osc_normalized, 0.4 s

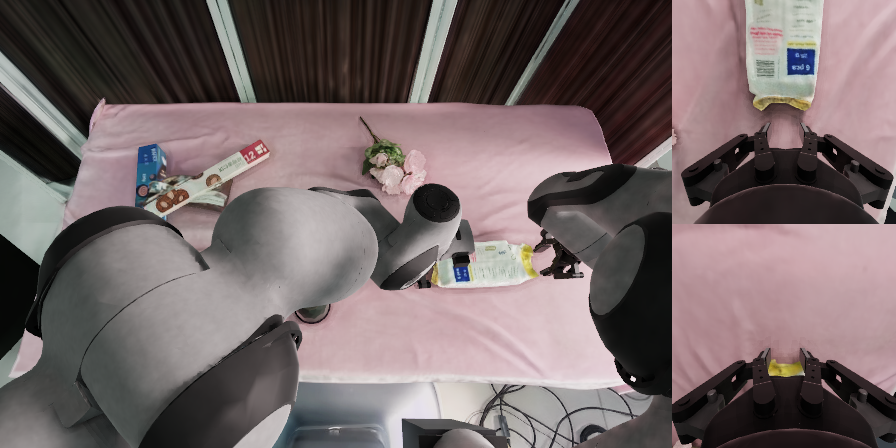R 412 -472 34, -2 9 -100, -100 -6 2, 45. L 392 -181 33, 0 -8 -100, -100 -7 0, 45. Camera 136 -18 855, 41 2 -91, 1 -100 -2

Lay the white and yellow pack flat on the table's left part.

[0.000, -0.001, -0.002, 0.000, 0.000, 0.000, -0.06, 0.001, -0.001, -0.001, 0.000, 0.000, 0.000, -0.06]
